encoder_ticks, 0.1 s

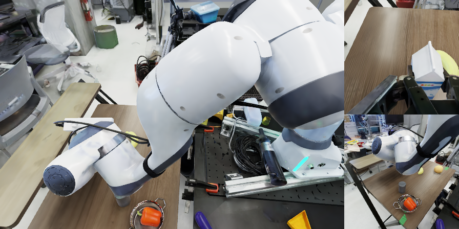R joints 47 56 -35 -94 -30 125 -55, 652 30 71, 12 -81 -58, -99 -16 1, 37. Camera 361 471 626, 10 -73 -67, -99 -13 0
2587,2689,1654,983,1701,3470,1424,37

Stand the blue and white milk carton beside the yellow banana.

2587,2694,1655,988,1698,3470,1426,0
